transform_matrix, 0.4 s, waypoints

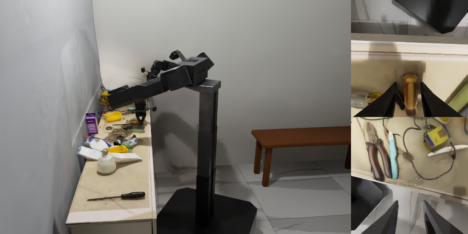R 600 -396 164, 34 30 -89, 67 -74 0, 36. L 460 -11 22, 1 0 -100, -51 86 0, 36. Base. Camera -534 1741 787, 37 -86 -34, -92 -39 0
right matrix: 0.663 0.669 0.335 0.600 0.598 -0.743 0.301 -0.396 0.450 0.001 -0.893 0.164; gripper: 0.036
left matrix: -0.857 -0.515 0.006 0.460 -0.515 0.857 0.001 -0.011 -0.005 -0.002 -1.000 0.022; gripper: 0.036
base: 0.000 0.000 0.000

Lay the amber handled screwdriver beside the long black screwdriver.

right matrix: 0.664 0.668 0.336 0.600 0.597 -0.744 0.301 -0.396 0.451 0.001 -0.893 0.164
left matrix: -0.856 -0.517 0.004 0.460 -0.517 0.856 0.002 -0.010 -0.005 0.000 -1.000 0.018
